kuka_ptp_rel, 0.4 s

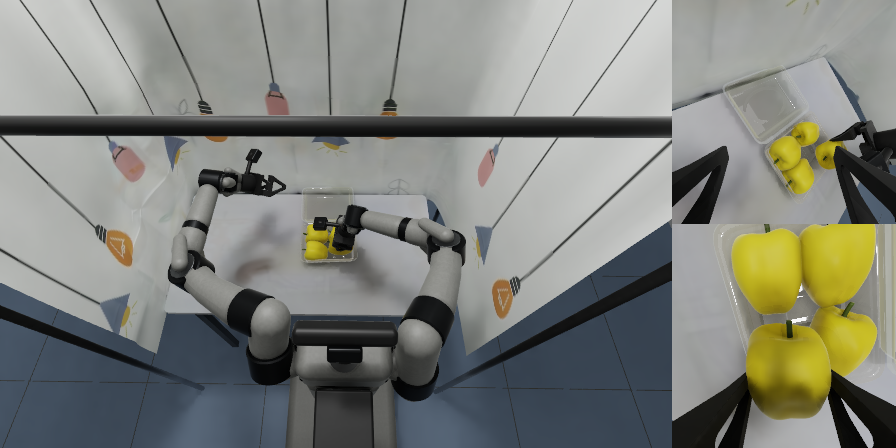R joints -72 20 -82 -86 39 50 -32, 443 16 112, 4 21 -98, 99 -13 1, 61. L joints -55 49 -38 -71 66 50 -46, 572 238 256, 37 -71 -60, -49 -70 52, 88. Camera -157 3 1252, 51 2 -86, 3 -100 -1

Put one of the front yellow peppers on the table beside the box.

R: PTP_REL {A1 -0.48, A2 0.08, A3 0.11, A4 0.02, A5 0.01, A6 0.03, A7 -0.45}
R: GRIP(19.9)
L: GRIP(89.6)
